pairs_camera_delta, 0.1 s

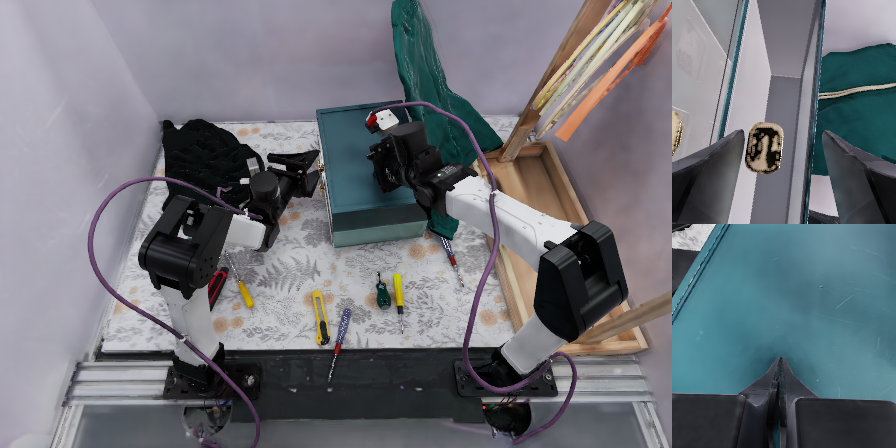R 91 -116 852, -42 -33 84, 84 -48 24, 0. L -55 -150 929, 35 -74 57, -5 -62 -78, 62. Camera 853, -3 -52 -85

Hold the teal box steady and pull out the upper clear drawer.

R: position x=+5 y=+25 z=+16 rotation rx=-4.7 ry=+2.0 rz=-1.4 | L: position x=+11 y=+1 z=+17 rotation rx=-2.5 ry=-1.3 rz=-2.0 grip=+1
